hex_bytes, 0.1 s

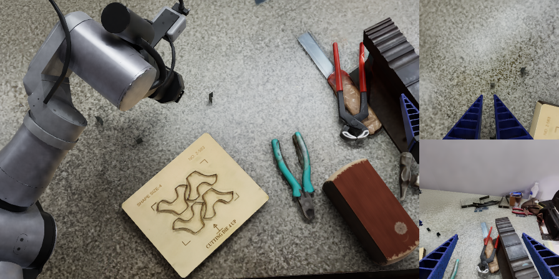R 313 563 251, -30 28 91, 95 3 31, 103. L -82 749 349, 21 91 36, 84 2 -54, 19. Camera 819, 0 95 30, 100 0 0

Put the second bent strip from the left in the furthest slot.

8008008008008008000007F17E98347F07B081DD2E
